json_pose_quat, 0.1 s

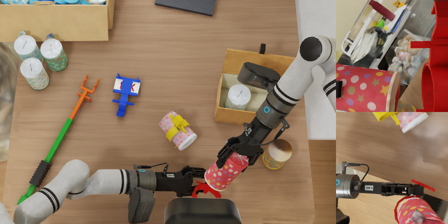R 257 -95 237, -52 45 -72, 0 -85 -53, 57. L 237 -39 125, 7 -93 -35, -54 26 -80, 41. Camera -6 51 1324, 34 0 -94, 1 -100 0
{"right": {"position": [0.257, -0.095, 0.237], "rotation": [0.265, -0.926, -0.072, 0.260], "gripper": 0.057}, "left": {"position": [0.237, -0.039, 0.125], "rotation": [0.133, 0.250, -0.784, 0.553], "gripper": 0.041}}

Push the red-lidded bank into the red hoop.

{"right": {"position": [0.252, -0.086, 0.237], "rotation": [0.277, -0.918, -0.076, 0.273], "gripper": 0.040}, "left": {"rotation": [0.133, 0.249, -0.784, 0.552], "gripper": 0.000}}
